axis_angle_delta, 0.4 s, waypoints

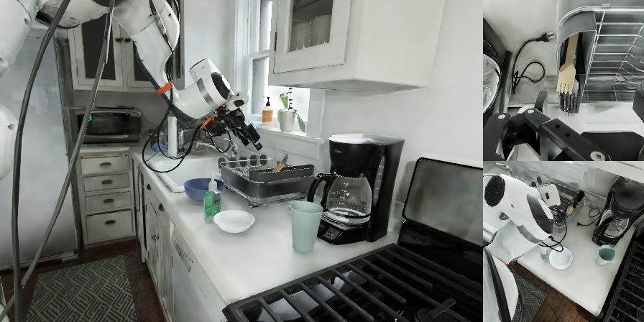R 799 -25 247, 53 -33 -78, 53 85 1, 88. Camera -69 -463 408, 85 48 -22, 50 -87 4

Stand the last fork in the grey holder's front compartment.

position: -0.5 -0.4 -0.3; rotation: -0.02 0.66 -0.75 1.2; gripper: 8.8
